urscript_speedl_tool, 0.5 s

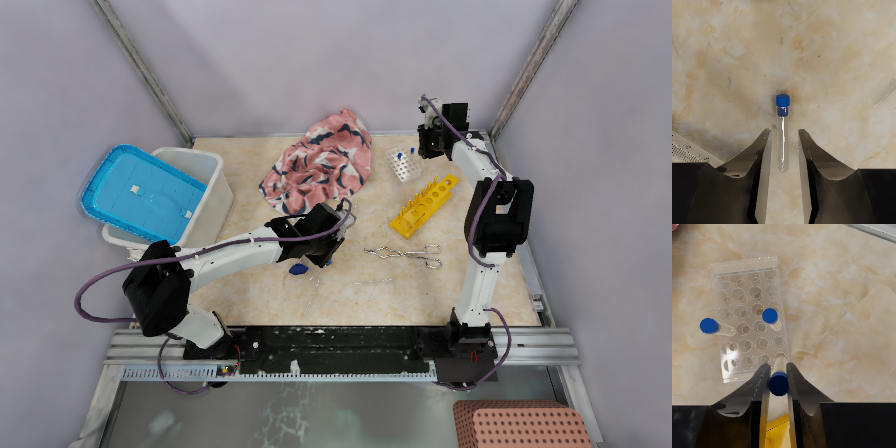R 253 738 673, -22 66 72, 95 -3 31, 11. L -54 788 335, 36 87 34, 70 -2 -71, 20. Camera 859, -3 87 48, 100 3 0

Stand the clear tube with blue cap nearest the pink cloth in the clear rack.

speedl(in_tool([-0.039, 0.001, 0.040, 0.02, -0.09, 0.02]), a=5) # right
rq_move(255) # right
speedl(in_tool([-0.047, -0.003, 0.048, 0.03, -0.20, -0.01]), a=5) # left
rq_move(199) # left
